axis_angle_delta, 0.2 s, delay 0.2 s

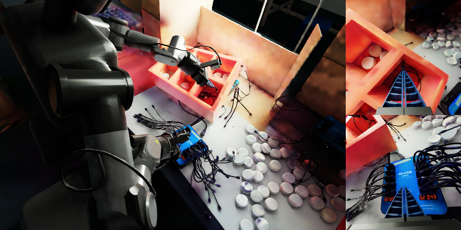R 246 -203 60, 69 13 -71, -12 -95 -29, 4. L 553 -85 162, 56 -45 -70, -62 -78 0, 1. Camera -67 -559 890, 38 48 -79, 79 -61 0

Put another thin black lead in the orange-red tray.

right position: -0.5 -0.3 -0.6; rotation: -0.40 0.89 -0.24 1.1; gripper: 0.5
left position: -0.6 0.4 -3.6; rotation: 0.77 0.64 0.04 0.5; gripper: 0.0
